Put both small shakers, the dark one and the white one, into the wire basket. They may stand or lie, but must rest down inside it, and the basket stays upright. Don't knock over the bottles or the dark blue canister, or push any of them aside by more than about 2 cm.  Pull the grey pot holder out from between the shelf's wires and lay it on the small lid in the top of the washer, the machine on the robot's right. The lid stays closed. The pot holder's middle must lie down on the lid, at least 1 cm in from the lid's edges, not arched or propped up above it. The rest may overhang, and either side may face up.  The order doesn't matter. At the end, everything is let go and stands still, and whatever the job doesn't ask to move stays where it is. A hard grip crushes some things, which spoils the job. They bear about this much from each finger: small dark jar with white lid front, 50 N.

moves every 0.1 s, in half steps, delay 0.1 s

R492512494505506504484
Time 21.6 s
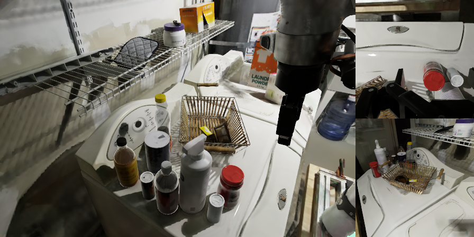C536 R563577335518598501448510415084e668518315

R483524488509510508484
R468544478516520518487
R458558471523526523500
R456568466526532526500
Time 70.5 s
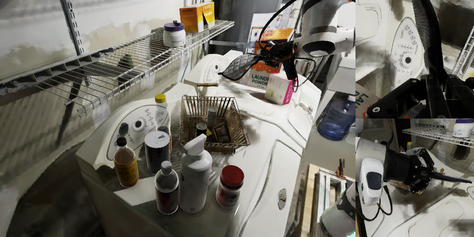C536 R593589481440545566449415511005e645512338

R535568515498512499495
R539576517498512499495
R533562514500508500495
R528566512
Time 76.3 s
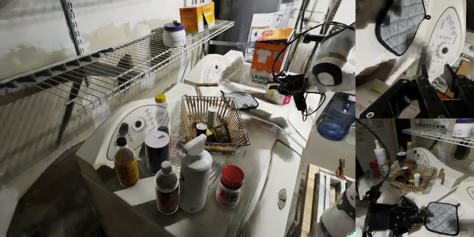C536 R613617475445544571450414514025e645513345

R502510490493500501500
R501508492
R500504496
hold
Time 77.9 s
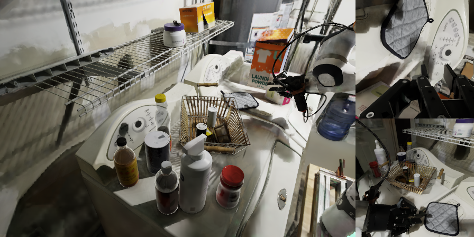C536 R613618473445545570451415516025e645513345

hold
hold
hold
hold
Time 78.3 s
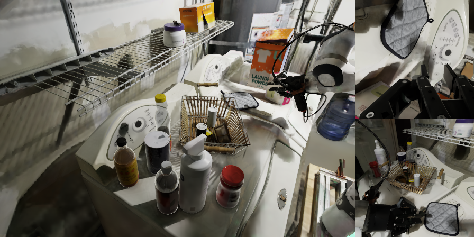C536 R613618473445545570451415516025e645513345

done
